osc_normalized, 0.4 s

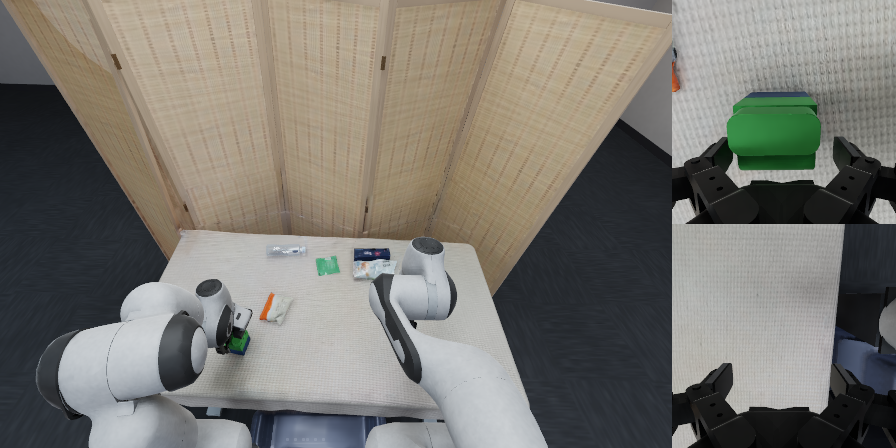R 324 -253 296, -4 0 -100, -100 1 4, 85. L 360 302 71, 0 1 -100, -98 19 0, 85. Camera -114 -40 1139, 70 -1 -71, 1 -100 2

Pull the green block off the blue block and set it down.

[0.000, 0.000, 0.000, 0.000, 0.000, 0.000, -1.00, 0.002, 0.000, -0.009, 0.000, 0.000, 0.000, -1.00]
